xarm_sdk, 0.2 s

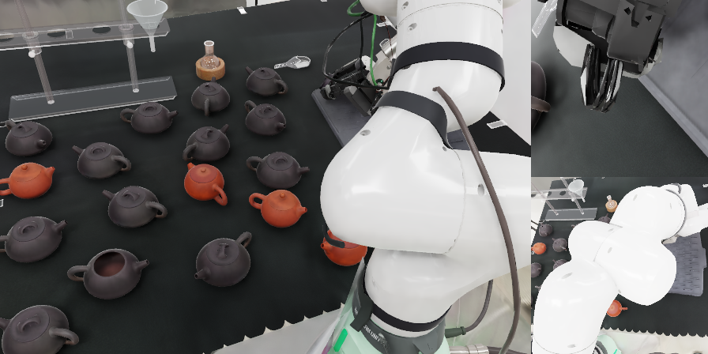R 655 -231 41, 52 61 -60, 76 -65 -1, 54, tips -13 -77 260, -14 1 267, -38 -48 187, -55 -49 184, -73 -50 175. Camera -247 307 724, 66 -27 -70, -35 -94 4
arm.set_servo_cartesian([655.1, -231.1, 40.7, -179.1, -52.9, 48.6])
arm.set_gripper_position(488)
arm.move_thumb(-13.2, -77.0, 260.4)
arm.move_index(-14.3, 1.5, 266.9)
arm.move_middle(-37.7, -48.3, 187.5)
arm.move_ring(-55.5, -48.7, 183.6)
arm.move_little(-73.4, -50.3, 174.9)

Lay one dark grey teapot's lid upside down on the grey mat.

arm.set_servo_cartesian([655.0, -231.6, 39.7, -179.2, -53.0, 49.1])
arm.set_gripper_position(304)
arm.move_thumb(-13.1, -77.1, 260.4)
